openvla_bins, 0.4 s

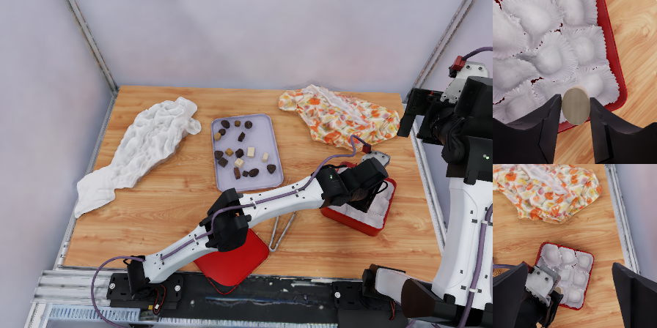R 390 -90 723, 17 -46 87, 98 17 -11, 86. L 334 100 944, 63 3 78, 69 44 -57, 26. Camera 976, -1 -52 -86

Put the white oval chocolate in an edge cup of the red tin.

128 128 128 128 128 128 255 129 136 136 128 127 128 45
